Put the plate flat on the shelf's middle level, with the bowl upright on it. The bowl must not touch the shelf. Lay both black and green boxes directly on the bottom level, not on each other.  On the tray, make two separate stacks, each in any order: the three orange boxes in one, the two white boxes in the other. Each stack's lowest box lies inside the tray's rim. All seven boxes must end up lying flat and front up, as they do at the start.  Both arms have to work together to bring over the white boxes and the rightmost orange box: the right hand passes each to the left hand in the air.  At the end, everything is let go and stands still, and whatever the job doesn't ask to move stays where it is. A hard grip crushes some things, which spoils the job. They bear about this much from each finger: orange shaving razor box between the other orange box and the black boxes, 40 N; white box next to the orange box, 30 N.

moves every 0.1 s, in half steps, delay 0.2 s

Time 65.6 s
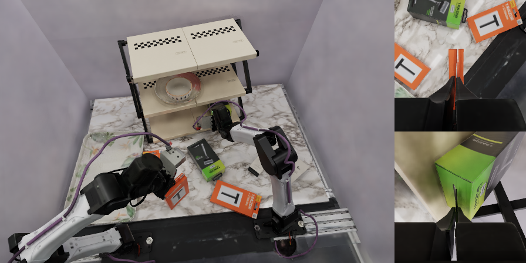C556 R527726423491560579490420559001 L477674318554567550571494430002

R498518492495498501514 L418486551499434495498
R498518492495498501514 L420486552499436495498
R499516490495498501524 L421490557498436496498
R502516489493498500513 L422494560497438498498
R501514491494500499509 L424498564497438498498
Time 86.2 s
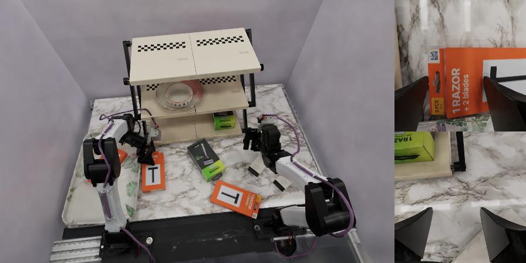C556 R556718384489556582599509507072 L444736371570570489512473404081

R485500397459512510505 L493506508
R483492408463510508500 L493506503
R481488407462512510500 L494506499
R483488404460514508500 L496506495
R485490409463512508500 L495506492
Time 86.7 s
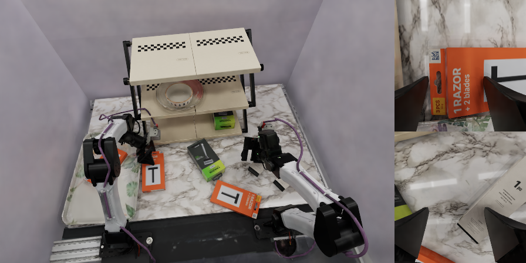C556 R553720367489573567599516500081 L443735371571569489511474404081

R483488404460512508500 L496504491503500502495
R484488399460514508500 L496504488505500503495
R483486408463512508500 L497504486506500506500
R484490402459512510500 L496500488511502509500
R488496397455512513500 L497500486514502511500
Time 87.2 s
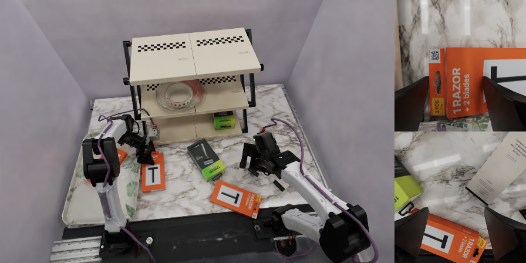C556 R550719354488585552598519490081 L443736371573568490512474404078

R490498412463510511500 L497500486513502510500
R491504406458510512500 L497500486514502511491
R492508402455510513500 L497500486514502511491
R495508420463508511500 L497502486510502511492
R499516413459508513500 L495504485505502510484
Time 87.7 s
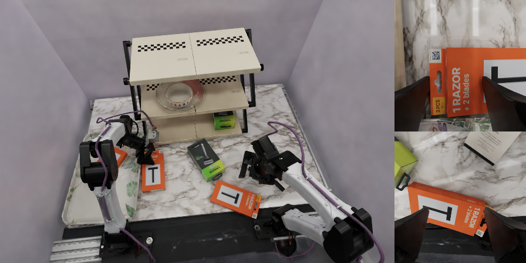C556 R548719338486594531595521479081 L443734372573569497512483402075

R503528406455508513500 L495504485503502511486
R506528417460506508500 L496506484501502510488
R509530415457508509500 L496508479497502510483
R507528418459508510500 L495506481495500509484
R506524431465506507500 L496508484494500510472
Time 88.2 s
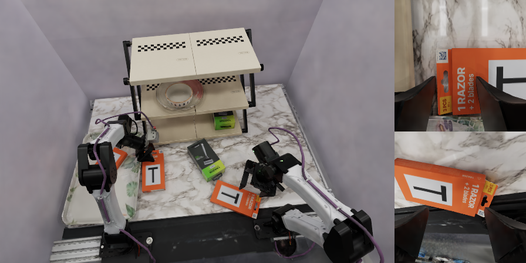C556 R547722326481597512593522470081 L443734373572569502512491401058

R505514445474504505500 L496510484490500508482
R500502465484502504500 L496510484489500510472
R500502472487502502500 L496512479485500510482
R504502474488502500500 L496512484483500509475
R504502474488500500500 L497514482481500508485
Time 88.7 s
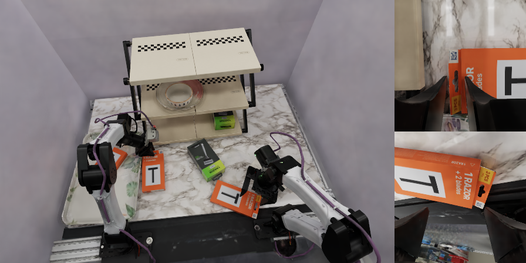C556 R548725320477597501591522465081 L443733377572569506512496401020

R505502477491500499500 L499508483484500507492
R504502481493500500500 L498510480487500506493
R503502490 L499492474493500508494
L501474468496500507494
L500454461499500509494
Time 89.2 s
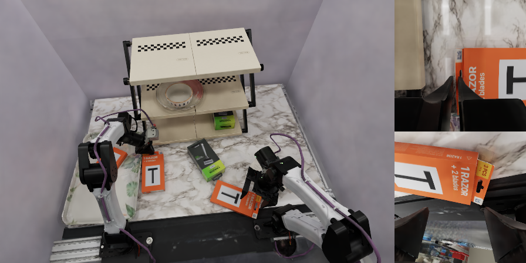C556 R548726317477597497591521463081 L443733377572570504512493401007

L501436456502500508494
L501414447506500509495
L506396443510500506500
L508414449506500506500
L510416441507500504500
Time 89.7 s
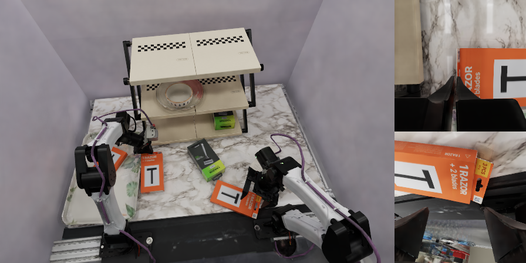C556 R548726317476597497590521463081 L442727374570571506512496401003

L510422433506500506498
L509422426506500506498
L510408425509498505498
L513406421511498504498
L513414417510498503498
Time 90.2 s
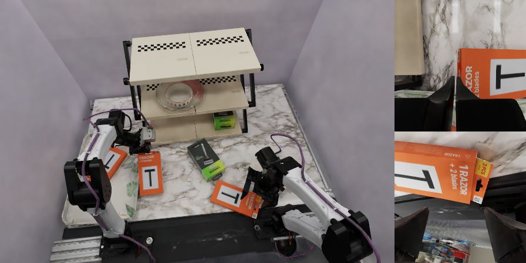C556 R548726317476597497590521463081 L442713367569572512512504401003

L513420412507498504498
L514424411505498503498
L515430409503498502498
L514432403503498502498
L513438405502496501498
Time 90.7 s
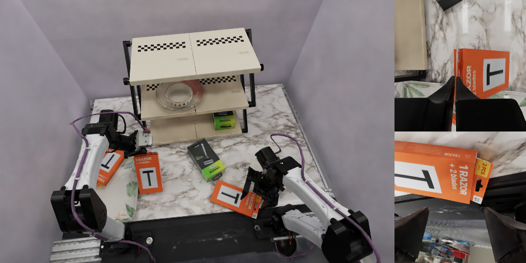C556 R548726317476597497591521463081 L444697357568571519511516402002

L512446411501496503498
L511458423499496502498
L510468433
L509474442496496500498
L508476449
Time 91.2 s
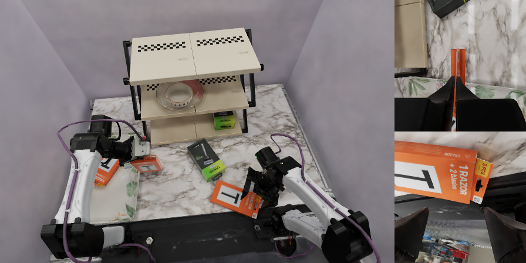C556 R548726317476597497591521463081 L445685345567570524511523403002

L507474453499496502498
L507474457
L507474462502498501498
L505474465
L505472468504496500498
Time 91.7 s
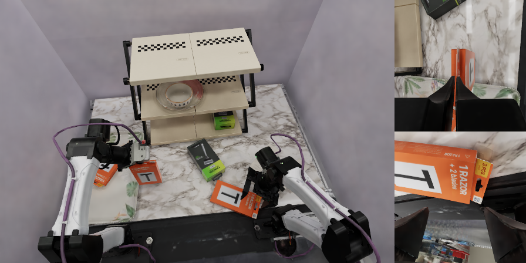C556 R548726317476597497591521463081 L446683340567571524511522403002

L504472470
L505474473
L505480477
L504484481
L503486483
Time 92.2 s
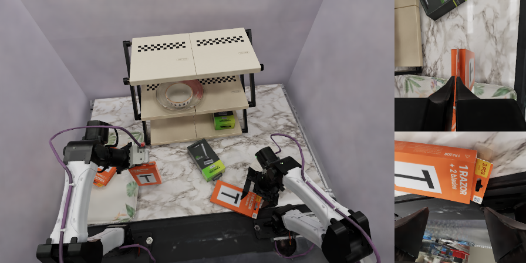C556 R548726317476597497591521463081 L446681337567570525511523403002

L503486483
L505486484
L502488489
L500494496
hold
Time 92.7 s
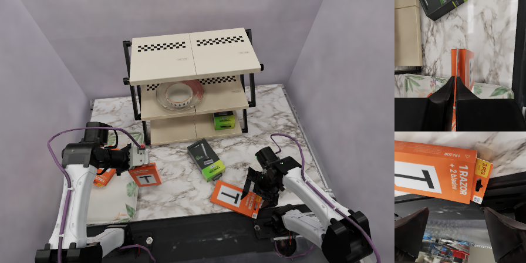C556 R548726317476597497591521463081 L447679335566570526512524404002

L499504502
L501504503
L501504503
L501504503
L501504503
L501504503
L501504503
L501504503
L501504503
R507512497497498498500 L496504507499488497498
R511524493490498497500 L494504510499476495498
R518536490487496494500 L490504513497460489498
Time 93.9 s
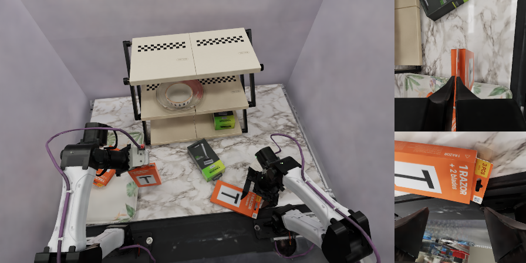C556 R548726317477597496591521463081 L447679334566570526513524404002

R519540492488494497500 L487498513501450487498
R512526500496492500500 L485492517502444485498
R503512507502492501500 L485490521503442483498
R494514510506494506500 L483492527503440483498
R491522511506496509500 L482494529500438484498
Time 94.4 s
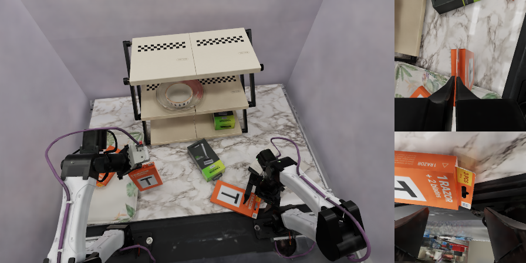C556 R552732314480597487591513462081 L446680335563568539535520408002

R489534510507496511500 L481490531502438485498
R487536511507498511500 L481486531505438484498
R485524514509498512500 L477484530505436484498
R485510517508498510500 L474482528506434483498
R489504514508498507500 L472478527508434484498
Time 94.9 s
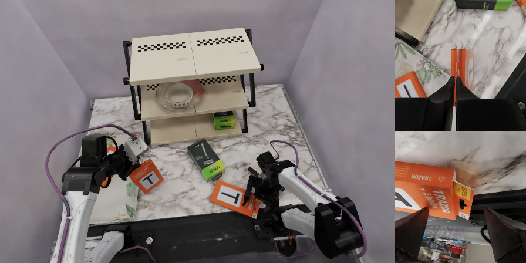C556 R552737314478597487592516463081 L444681337552565556565513425002

R490502513506498506500 L470478526508434484498
R490502513507498504500 L468476525508434484498
R489502514507498504500 L465472523508432484498
R486502515505500503500 L463470522508432484498
R484502516 L462468521509432485498
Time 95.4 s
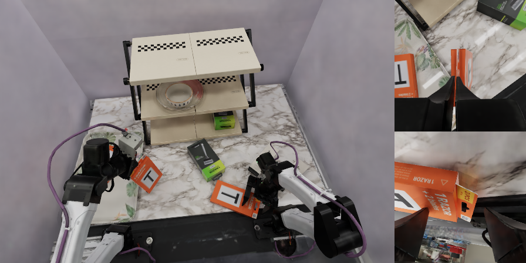C556 R551738314476596488591518463081 L441680339535563569587505451002

R485500514503500499496 L459462517509432485498
R482498515 L457454516511430486498
R486494515501500491493 L455446513514430485498
R489492514499502486500 L453442509511430486498
R492490514498502480492 L450448505509428485498
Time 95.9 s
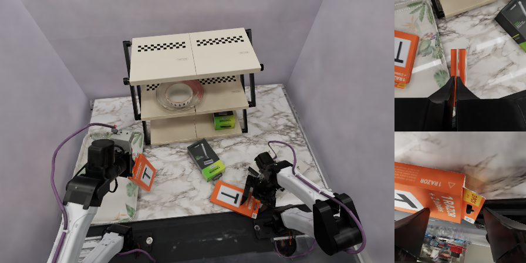C556 R549738315474596487591520464077 L437679340514564576599497484002

R497490512497504477495 L450452502507428485498
R503490511499506478484 L448456501506430487498
R506492509501506482486 L445456502506430487498
R508494510503504488475 L438460514507428488498
R508496510505502491483 L436468525507430488498
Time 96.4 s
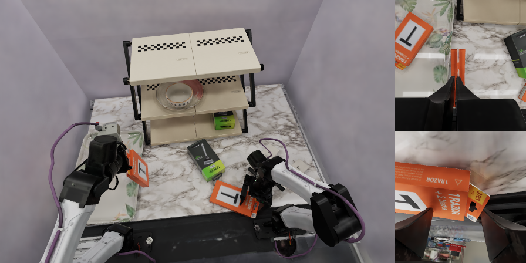C556 R548737315483597483593511465064 L432673340492564577598489519002

R514496508505502491473 L429478544507430488498
R520496505505502491483 L423482558506430490498
R524496503503502490473 L422486572508436491498
R525496501503500490482 L426486579510444492498
R525498501503498490487 L431488580510450495498
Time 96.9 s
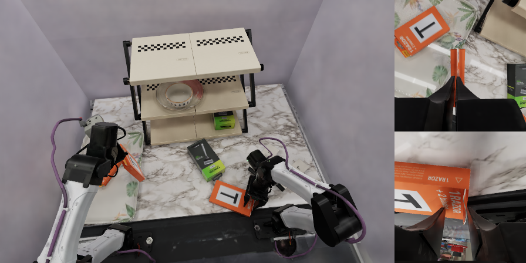C556 R547736315482597484592511463029 L423672347471568567583483553002

R522498499502498492483 L434484586514456497498
R522498499504498493485 L437482593517460499498
R521498501504500493491 L436484595517462499498
R515498502505498496500 L445478572518468501498
R515498502503498495500 L444478574517470503498
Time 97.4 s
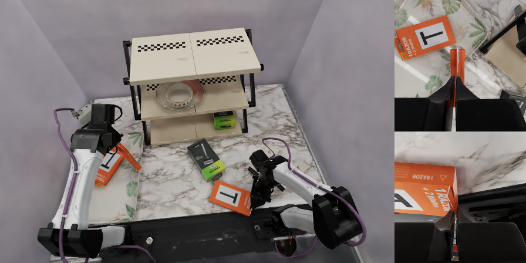C556 R550736314485597483593508463002 L414677362459573555566482573002

R513498501503498495500 L443478575517468503498
R511498502503498495499 L437480586515466502498
R511500502503500495499 L440484572514470504498
R504478505505500499499 L438496563511470504498
R499456506507500504499 L435500557511468504498
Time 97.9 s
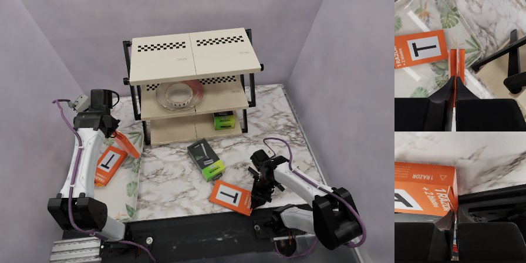C556 R550736314484597484593509463002 L407679376455574549554479581002

R494450506506500506499 L437494553513470506498
R483428509506500513499 L441504525512476507498
R472414511506500518499 L449512492511482509498
R473424510504500516499 L458500481511488509498
R464418513506502520499 L456488464514490508498
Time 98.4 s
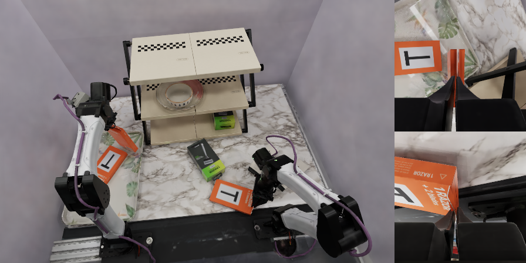C556 R551732315484598487593511464002 L401684385451576544544478587002

R457416514504502524499 L453474453515492509498
R450410517506502525499 L452478448515492509498
R441404520509502528499 L450484435515496507498
R435404522510502530499 L450488432515498507498
R433404522509504531499 L450490428516500505498
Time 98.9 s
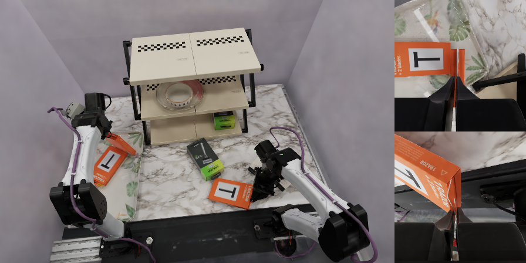C556 R547719317476597490592519465002 L396689378449575543540476589002

R427402524509504531499 L450496428516500505498
R424404525509504531499 L453500434517502506498
R424408525509504528499 L456504438517502506498
R422412525506504529499 L456512441516504508498
R418414528504504528499 L459518445516504508498
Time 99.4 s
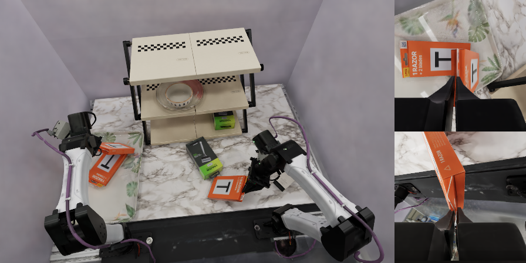C556 R537702321461592497588536468002 L388694361450574544536471589002

R416414527503502530499 L459522447516504508498
R417416525503502530499 L461532453516504508498
R419418521504500528499 L462536458516506508498
R424422517504500528499 L465538465515506509498
R440436510502500524499 L469546474517506510498
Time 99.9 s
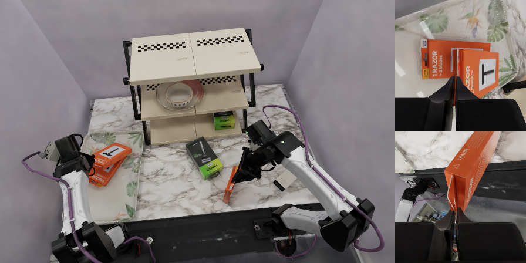C556 R526691327453588502583545468002 L383703348452574547534466588002

R457452505502500520499 L470548484519506511498
R469466500500500516499 L473546491519506511498
R473468498501498514499 L474538501516504512498
R475468499501498514499 L476524509518504513498
R475468499501496514499 L477514514517504515498
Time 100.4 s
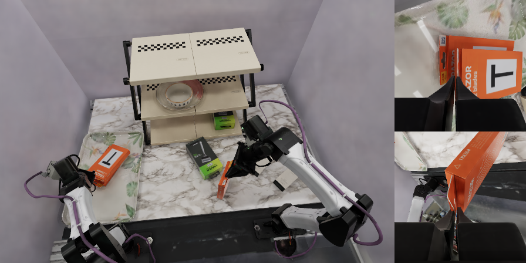C556 R521686329448586503581550468002 L380717340454574550533462587002

R478472498502496513499 L477512512515502514498
R484482500501498510499 L477504512512502512498
R491492499 L478504510510500511498
L480506506508500510498
L485512502506500509498
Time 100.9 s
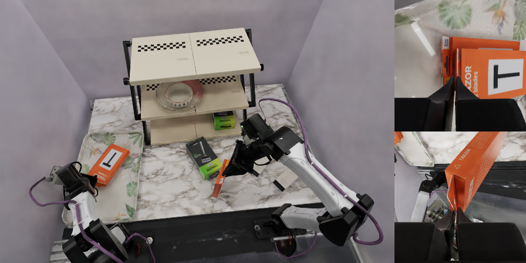C556 R518683329444582503578555469002 L379724340454570554534458584002

L485516498503500507498
L486520496501500505498
L488522493
L491520492
L493518489
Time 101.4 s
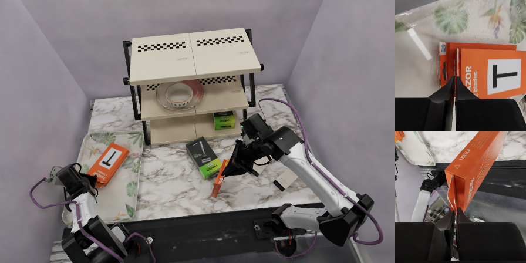C556 R517682329442582503577556469002 L378725342453567558536455582002

L496518488
L496518488495498501498
L497516486495498501498
L497516486495498501498
L497516486495498501498
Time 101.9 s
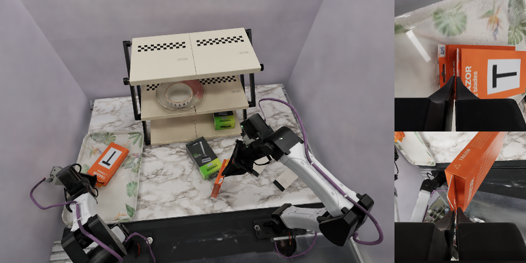C556 R517682329442582503577556469002 L378725342453565559537454581002

L497516486495498501498
L498514487493498500498
L498514487493498500498
L499514486492496498498
L498514487492496498498
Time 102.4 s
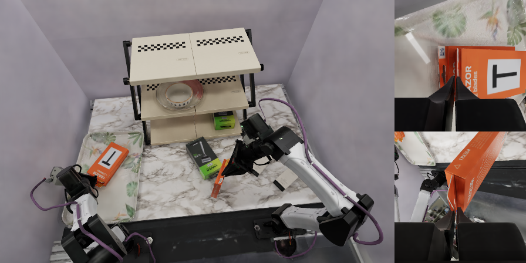C556 R517682329442582503577556469002 L377725343452564560538453580002

L500512488492496498498
L500512488492496498498
L500512488494496499498
L500512488494496499498
L500512488494496499498
L500512488494496499498
L500512488494496499498
L500512488494496499498
L500510488494496499498
L500510488494496499498
L500510488494496499498
L500510488494496499498
R487488518501510503499 L500508488494498499516
R475474538502522504499 L499506490494498499516
R459458560505534508499 L500504493496498500514
R447446576508542510499 L502488513506504501500
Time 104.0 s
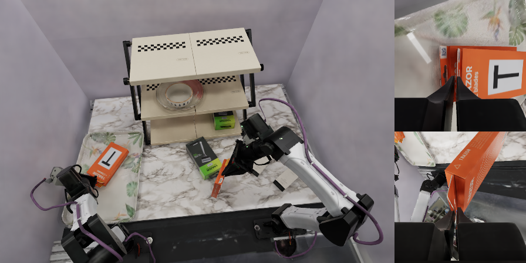C556 R517682329443582503577555469002 L377726342452564559538454580003

R451450569508536510499 L499468532517508503500
R450452571507540511499 L493448543524510507500
R450452575507542511499 L491442541525510508500
R454456568508538510499 L488440539523508509500
R455454566510536511499 L484414530523508509500
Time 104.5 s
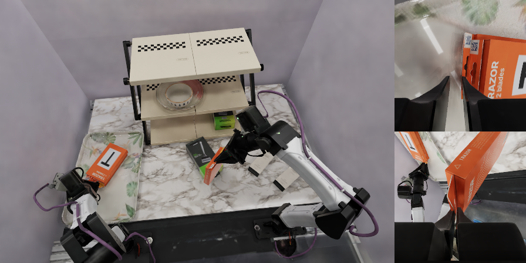C556 R511676339443580517568558455002 L378733335452574547531464588017

R458454566510536511499 L483388525521508508500
R463458557510530511499 L481380524523508509500
R471466543508522510499 L503376525524516510508
R482478529508514507499 L532390524523524509508
R487482518506508506499 L540408522521526508506
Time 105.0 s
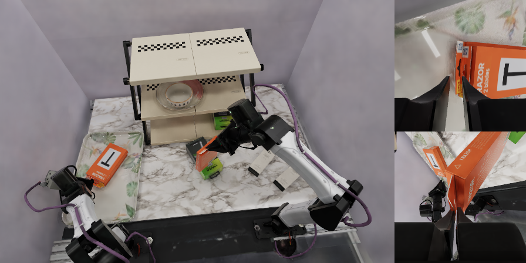C556 R505670349445578531555562444002 L376722335450570551532461586018

R487484513507504504499 L559420526526536511512
R487482511507502504499 L577434530530544516512
R487482511507502504499 L570448531527542514509
R488484509507500504499 L583460529529546513512
R492490509 L585464526529546513512
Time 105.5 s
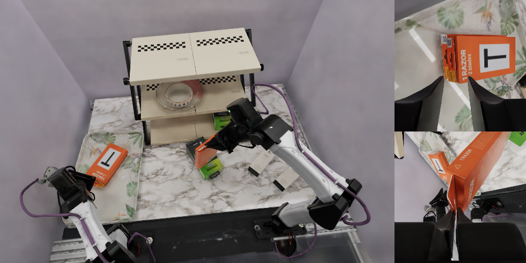C556 R504669351446577534552562442002 L383712334453564562545457578035

R497496505 L573470526526540511509
L584458527529546513510
L586454528530548516509
L573464526526542511506
L585464521528544512506
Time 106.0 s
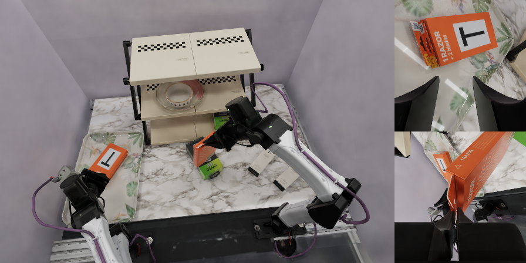C556 R503667352445575536551565443002 L396709335463554576562454563052

L588458520531546514506
L575464519528538512505
L585464518528542512500
L584456516529542513500
L571462515526536511500
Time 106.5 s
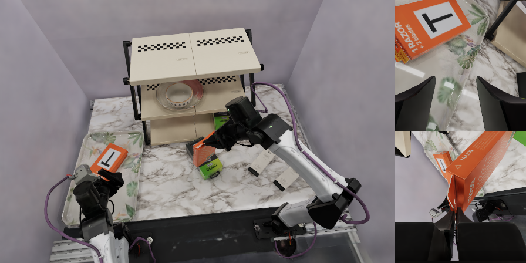C556 R503667352445575536551565443002 L411707336479543588578453541060

L578458514529538513500
L579458513529536513500
L564460513528530512500
L572450513532534512500
L569446514535532512500
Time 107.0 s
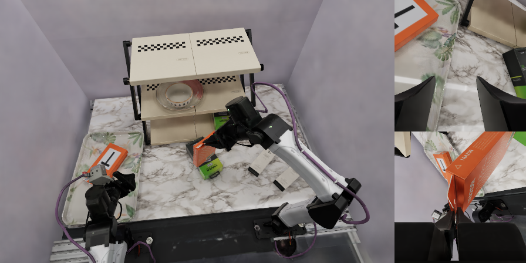C556 R503667352445575536551565443002 L426706336500535594588456516060

L561444516534528509500
L575438515539534509500
L576434518540532508500
L565436516539526505500
L576434513540532503500
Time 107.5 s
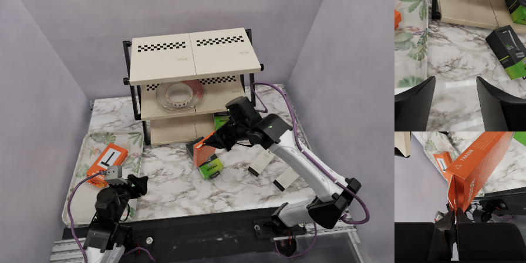C556 R503667352445575536551565443002 L438706336517529594593464495060

L577432516540532503500
L566436514535528500500
L582434512537534501500
L587430510539538500500
L575430510537532497500
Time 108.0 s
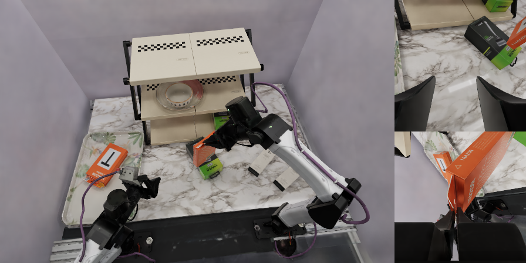C556 R503667352445575536551565443002 L450705336533523592592472473060

L587430506539538498500
L593424505540542496500
L585424502537538492500
L588426497536540494500
L582420496537538489500
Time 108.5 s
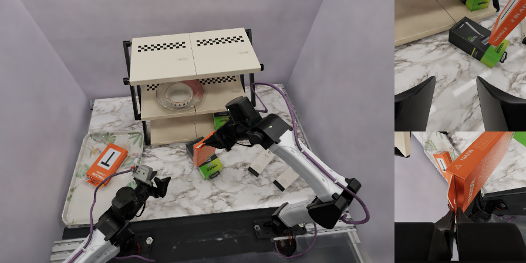C556 R503667352445575536551565443002 L462704337548518586588484455060

L582418496537538489500
L576422494533536487500
L567420494532532486500
L561412492531530484500
L558410493529528483500
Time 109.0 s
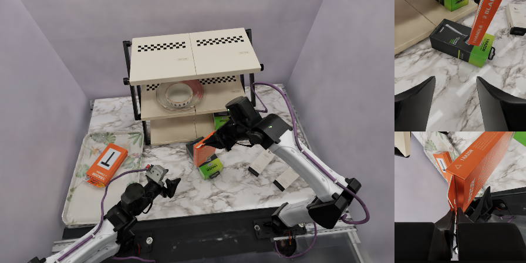C556 R503667352445575536551565443002 L472705337560518578580493441060

L555410494527526482500
L552408494527526482500
L552408494529524480500
L551408493527524479500
L548410494526522481500
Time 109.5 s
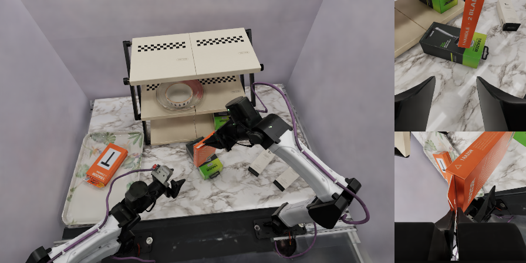C556 R503667352445575536551564443002 L477705337565517574575497434060

L542410493524520479500
L536410494522518478500
L535414493522516478500
L532418494520514479500
L531420495520514479500
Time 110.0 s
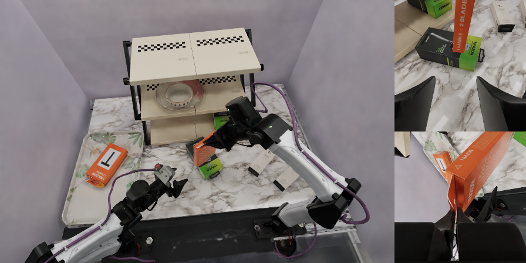C556 R503667352445575536551564443002 L479704337569515571572499431060

L526426495519512481500
L518444497515508483500
L509468496509504489500
L503484499504502493500
L500494500
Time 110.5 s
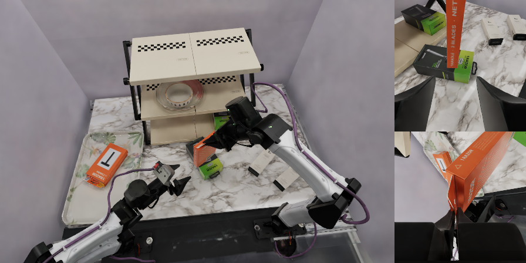C556 R503667352445575536551564443002 L483696337573506568568499427060

hold
L497504501
L496506502
L496506502
L498506499
L498506499
L498506499
L497506501
L497504501
L517504515
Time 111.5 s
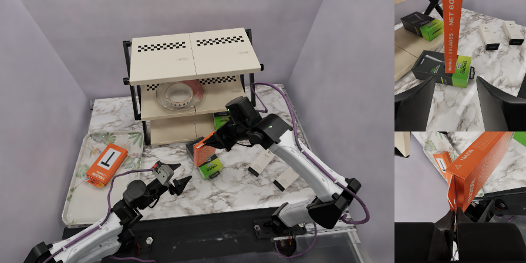C556 R503667352445575536551564443002 L484693336575502567567499425060

L534504530
L549502543
L554492554
L550478549508498495500
L543460545513498489500
L529460529512498491500
L515470518510496492500
